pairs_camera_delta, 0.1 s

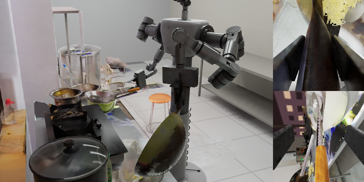R -60 -51 2496, -74 43 -53, 14 85 50, 72. L 212 52 1367, 5 94 33, -84 -13 52, 34. Base. Head -15 48. Camera 969, 0 -94 -34

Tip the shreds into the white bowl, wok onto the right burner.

R: position x=+0 y=+0 z=+0 grip=+1 | L: position x=-9 y=-5 z=+4 rotation rx=-1.1 ry=+0.5 rz=-1.6 grip=-34 | base forward=+0 left=+0 turn_left=+0.0 | head pan=+0.1 tilt=-0.1
